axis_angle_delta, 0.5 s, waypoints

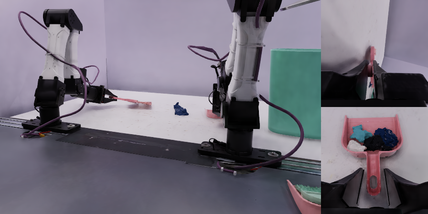R 296 -225 37, 88 18 -43, 20 -98 1, 39. L 373 290 37, 92 -24 -31, 30 -6 95, 8. Camera -676 -364 280, 90 37 -23, 38 -93 0

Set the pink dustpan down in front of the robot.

right position: 0.1 0.0 0.1; rotation: 0.52 -0.76 0.38 0.3; gripper: 0.0
left position: 0.0 0.0 0.0; rotation: 0.08 0.13 -0.99 0.1; gripper: 0.0
